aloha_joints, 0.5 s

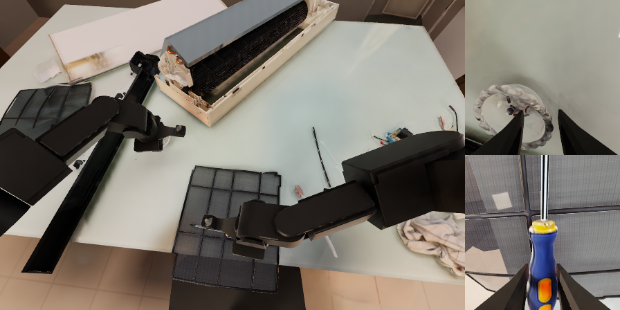R joints -46 18 112 -111 -43 -28 76, 297 -14 33, 1 1 -100, 98 -19 0, 30. L joints 36 -36 -48 74 12 -54 -53, 570 259 36, 24 0 -97, -97 -6 -24, 37. Torso joints 20. Base. Camera 216 27 582, 50 0 -87, 0 -100 0
[0.632, -0.629, -0.840, 1.291, 0.216, -0.949, -0.924, 0.37, -0.810, 0.314, 1.960, -1.938, -0.752, -0.488, 1.332, 0.30, 0.020, 0.000, 0.000, 0.000]

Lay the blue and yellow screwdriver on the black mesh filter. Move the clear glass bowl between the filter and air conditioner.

[0.630, -0.629, -0.843, 1.285, 0.212, -0.949, -0.924, 0.38, -0.812, 0.313, 1.960, -1.938, -0.757, -0.488, 1.331, 0.00, 0.020, 0.000, 0.000, 0.000]
